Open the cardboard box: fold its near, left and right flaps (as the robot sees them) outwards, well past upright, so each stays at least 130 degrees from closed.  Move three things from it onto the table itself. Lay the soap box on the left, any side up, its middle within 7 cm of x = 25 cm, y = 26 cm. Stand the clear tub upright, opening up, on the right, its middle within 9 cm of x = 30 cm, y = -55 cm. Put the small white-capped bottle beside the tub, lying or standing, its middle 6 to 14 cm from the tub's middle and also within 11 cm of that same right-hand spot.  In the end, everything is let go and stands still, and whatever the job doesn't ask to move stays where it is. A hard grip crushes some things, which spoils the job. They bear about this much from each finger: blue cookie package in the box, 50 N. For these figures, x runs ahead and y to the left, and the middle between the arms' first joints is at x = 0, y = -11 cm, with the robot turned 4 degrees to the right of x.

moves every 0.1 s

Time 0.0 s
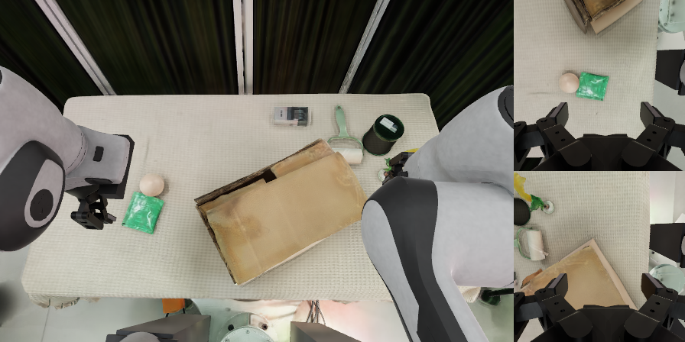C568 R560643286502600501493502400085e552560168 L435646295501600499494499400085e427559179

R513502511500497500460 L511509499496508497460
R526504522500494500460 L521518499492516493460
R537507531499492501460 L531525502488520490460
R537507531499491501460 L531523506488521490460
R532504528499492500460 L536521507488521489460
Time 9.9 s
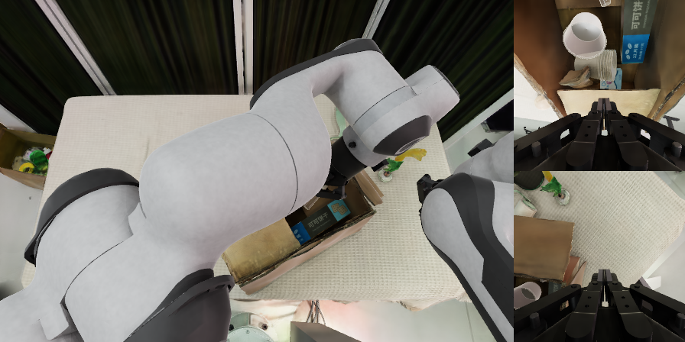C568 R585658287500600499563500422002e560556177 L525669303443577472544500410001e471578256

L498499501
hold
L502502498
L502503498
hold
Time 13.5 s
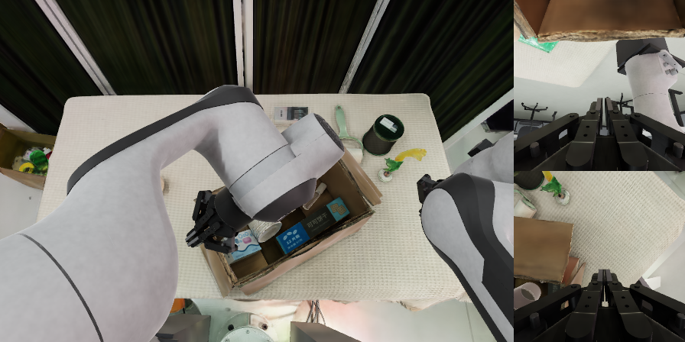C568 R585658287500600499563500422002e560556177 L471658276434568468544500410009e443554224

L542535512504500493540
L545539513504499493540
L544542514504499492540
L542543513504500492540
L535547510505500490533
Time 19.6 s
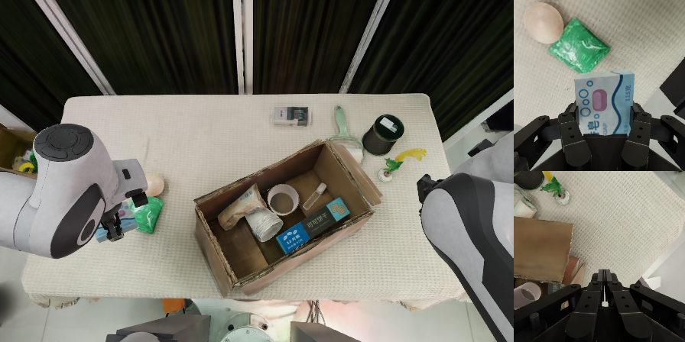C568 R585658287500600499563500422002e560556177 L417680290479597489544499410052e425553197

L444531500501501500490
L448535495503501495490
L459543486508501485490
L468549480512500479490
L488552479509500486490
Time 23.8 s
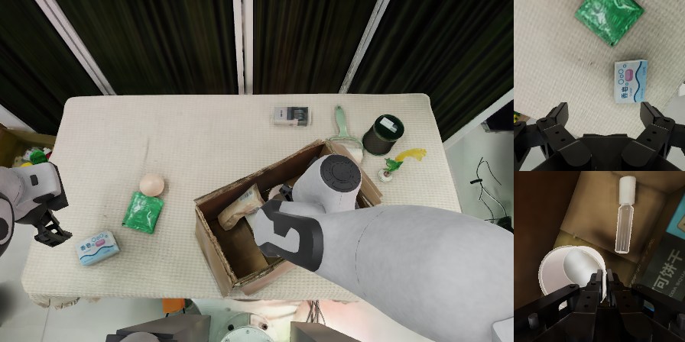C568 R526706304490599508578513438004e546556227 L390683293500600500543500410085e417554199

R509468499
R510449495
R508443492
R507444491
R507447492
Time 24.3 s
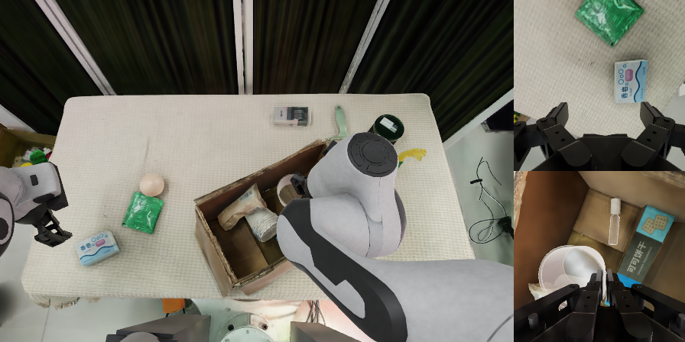C568 R530680301490599509577514438004e557552204 L390683293500600500543500410085e417554199

R504471495
R500492498
R499506500
R499503502
R499498501
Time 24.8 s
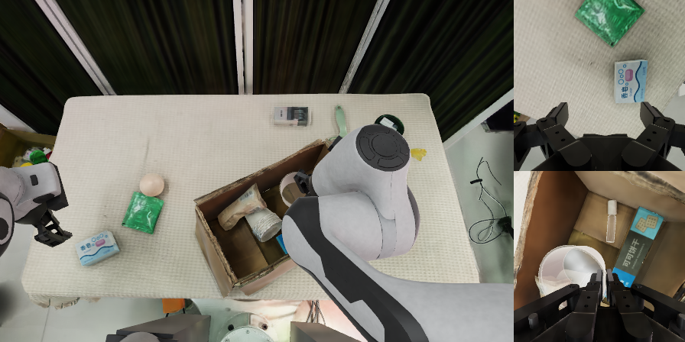C568 R531675300490599508578513438004e559552197 L390683293500600500543500410085e417554199

hold
hold
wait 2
R517487497499498500496
R535473494499497500496
R552461491500496500496
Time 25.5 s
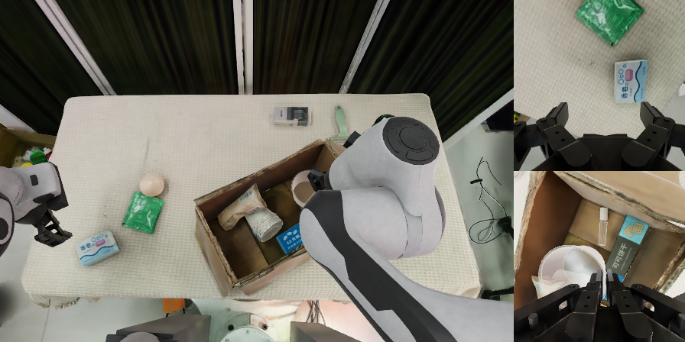C568 R540668299490599508579513440004e562553190 L390683293500600500543500410085e417554199

R553462489500495500496
R552471488500495500496
R554476489500495500496
R557486486500494500496
R557493485499494500496
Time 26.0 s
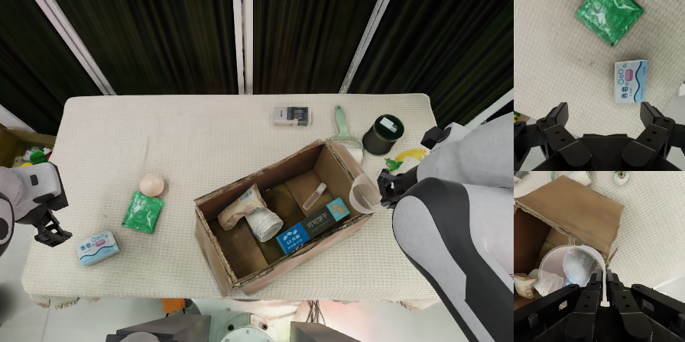C568 R569655292489599507584513448004e566558173 L390683293500600500543500410085e417554199

R559503484500494500496
R560507483500493500496
R557517481500493500496
R554522481500493500496
R547532484500494499496
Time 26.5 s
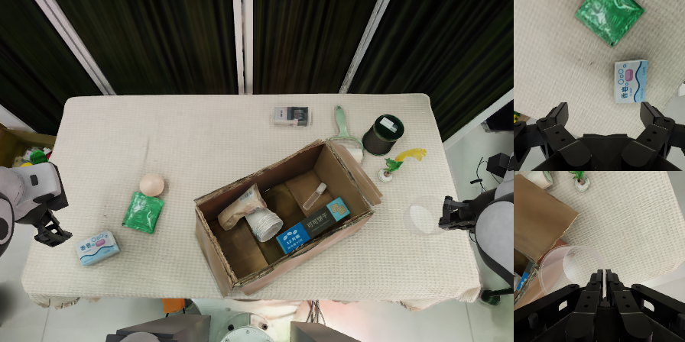C568 R598662282488599505590513458004e568558173 L390683293500600500543500410085e417554199

R544539485500495500496
R537548485500495500496
R535552486501495500496
R529556487501494499496
R527557488501495500496
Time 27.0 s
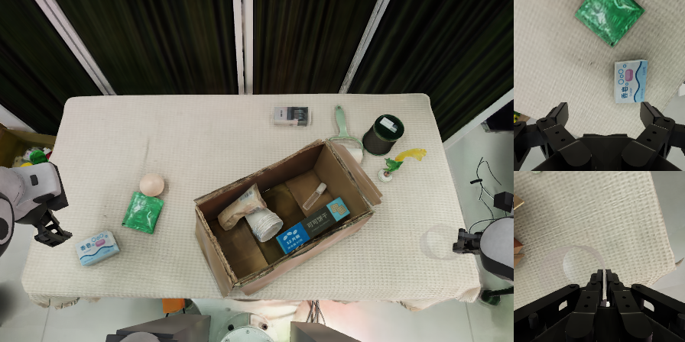C568 R616688272487599504593513467004e571555192 L390683293500600500543500410085e417554199

R518556494
R510553500
R503538503
R504529503e466514579
R506519500501500498527e481511547
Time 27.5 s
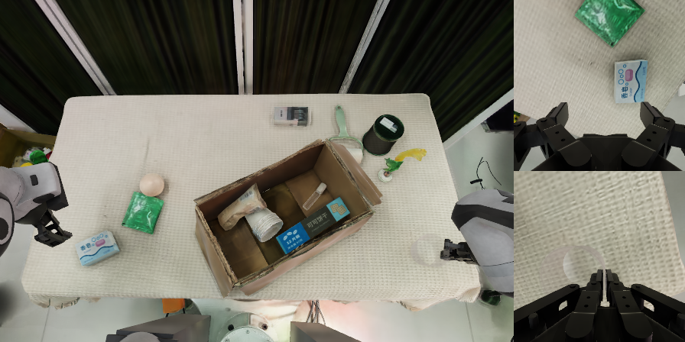C568 R619707271487599503594513468005e565556227 L390683293500600500543500410085e417554199

R503509499500500499527e494506518
R501498502501500500525
R503497500501500500516
R501482498500499500508
R500464499
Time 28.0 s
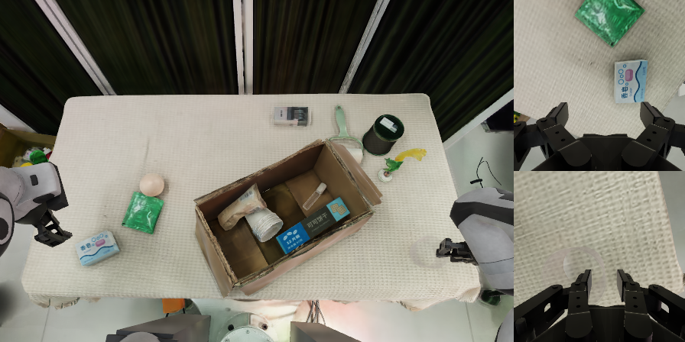C568 R619705272488599503594513469031e565556224 L390683293500600500543500410085e417554199

R485451506501502499500e544491376
R476446508501504497500e527500383
R464440518501505492500e503506400
R455438524502506490500e489508420
R451449521501507491500e484508447
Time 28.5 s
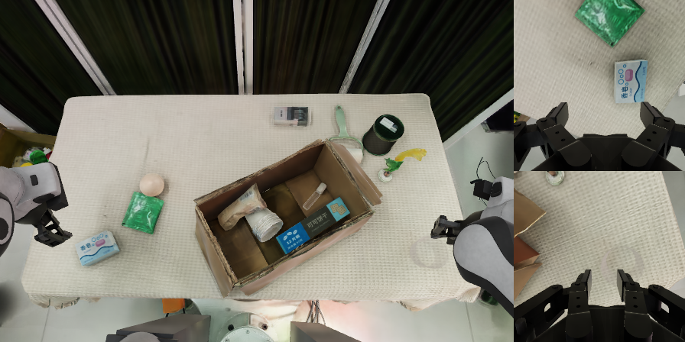C568 R603680280494600508592509463031e572556183 L390683293500600500543500410085e417554199

R452462519500506493500
R453472521501506494500
R451474521502506494500
R446481520503507493500
R444486521503508492500
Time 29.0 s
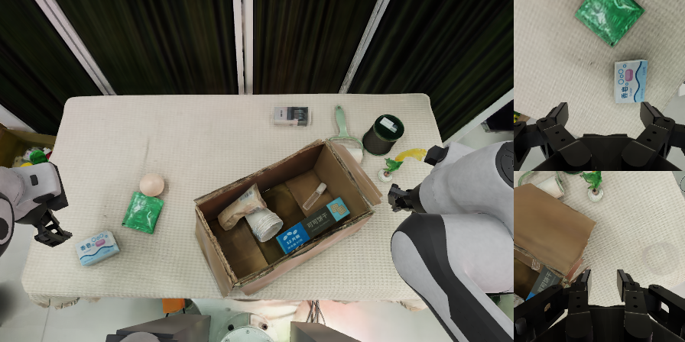C568 R576666292507599511588499452031e566557177 L390683293500600500543500410085e417554199

R442493521504509492500
R444498521504509492500
R448510520504508492500
R452519520504507492500
R458534518504507494500
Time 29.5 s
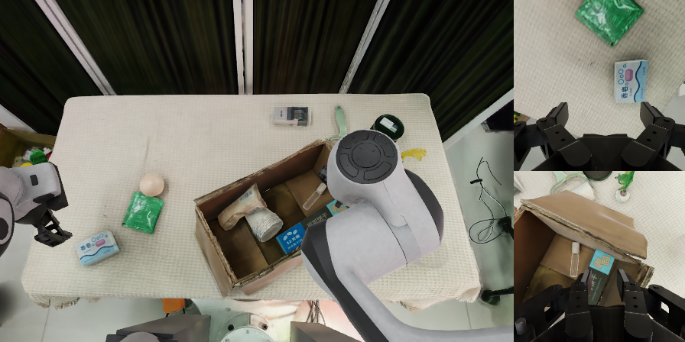C568 R548670302523596516579491439031e557553192 L390683293500600500543500410085e417554199

R463542517504507494500
R467550516504506494500
R468552516504506494500
R485548514503504497500
R501541513
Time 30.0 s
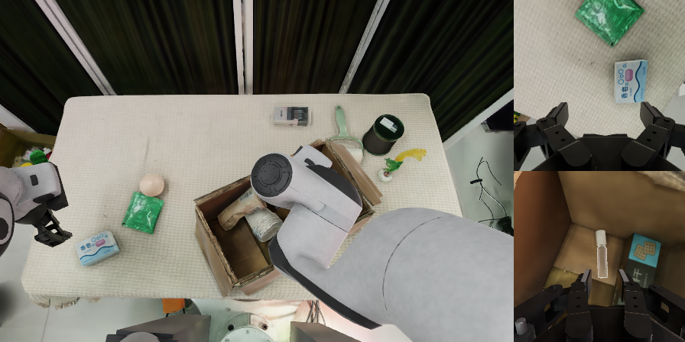C568 R534695308533593518571488431031e548554222 L390683293500600500543500410085e417554199

R508521508
R502506503
R497496501
hold
R501502499
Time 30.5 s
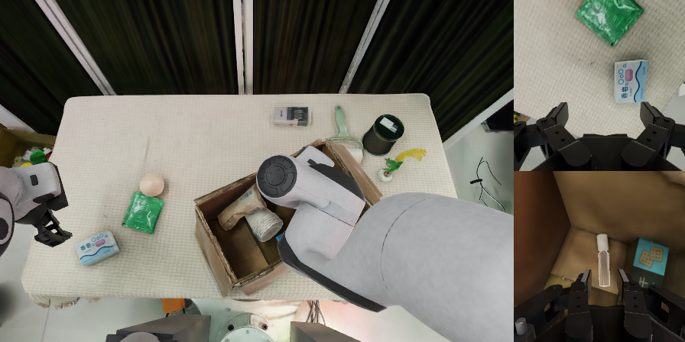C568 R535698310532593519572489431031e549556227 L390683293500600500543500410085e417554199

hold
hold
hold
hold
R505513503
R510526507
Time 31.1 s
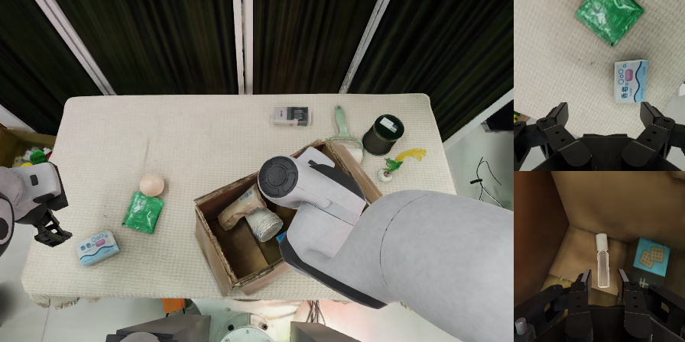C568 R536701310532593518572488431031e549557229 L390683293500600500543500410085e417554199

R512533509
R510529509
R506518506
R505515504
R502507502501500499469
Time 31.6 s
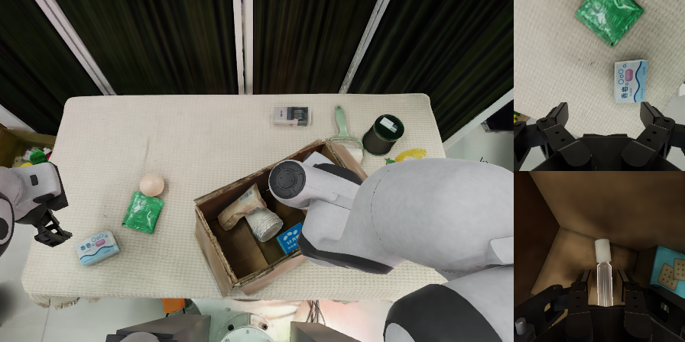C568 R541713313532593518572489431029e549562242 L390683293500600500543500410085e417554199

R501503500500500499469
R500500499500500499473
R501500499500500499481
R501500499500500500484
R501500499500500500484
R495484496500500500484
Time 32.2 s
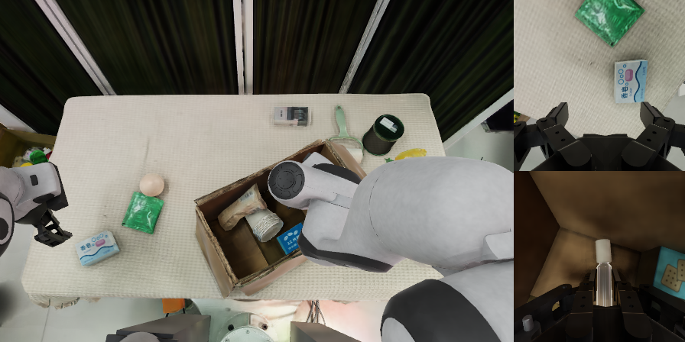C568 R541713313532593518572489431017e549562240 L390683293500600500543500410085e417554199

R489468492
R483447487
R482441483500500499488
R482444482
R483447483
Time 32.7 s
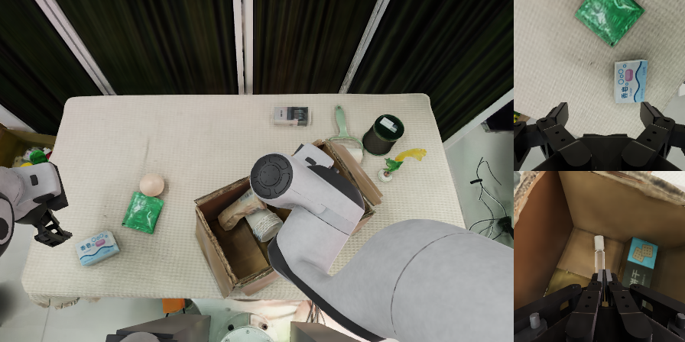C568 R532687307533592519572489431002e549553216 L390683293500600500543500410085e417554199

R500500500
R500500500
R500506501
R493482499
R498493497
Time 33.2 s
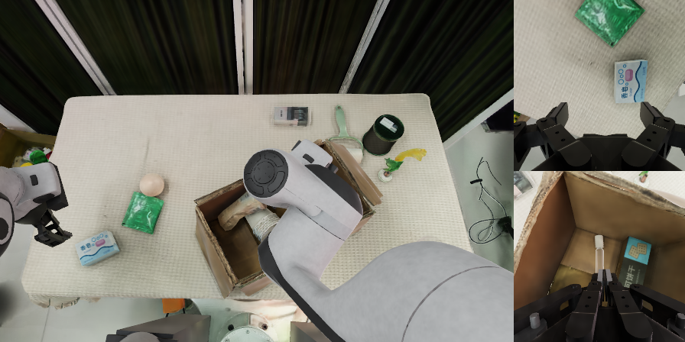C568 R531683306533592519572488431002e549552210 L390683293500600500543500410085e417554199

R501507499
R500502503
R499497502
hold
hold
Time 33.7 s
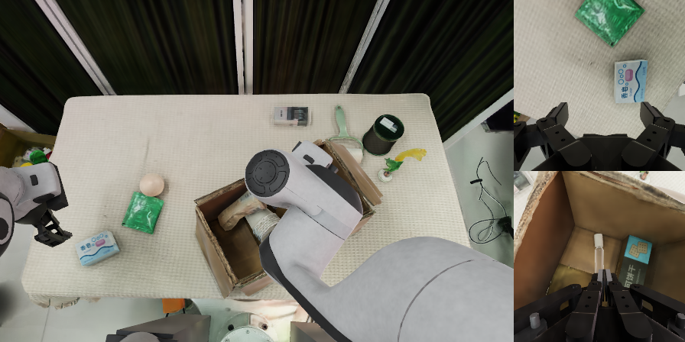C568 R531684306533593519572488431002e549552212 L390683293500600500543500410085e417554199

hold
hold
hold
R505517505500500502530
R510534510500501504530
R514547514499501505526
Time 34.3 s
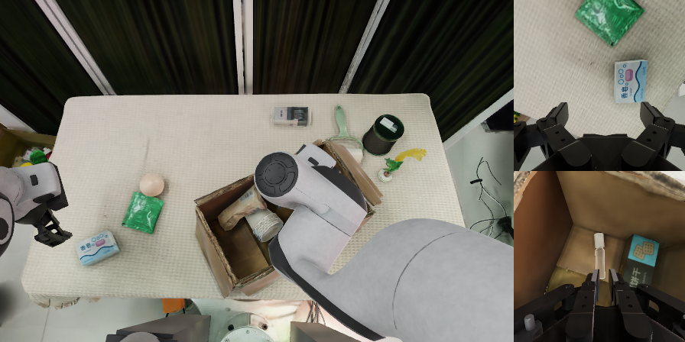C568 R533690307531593518572490431013e549553217 L390683293500600500543500410085e417554199

R513545514499500503518
R509534512501500501510
R507530508
R506522506
R505518506
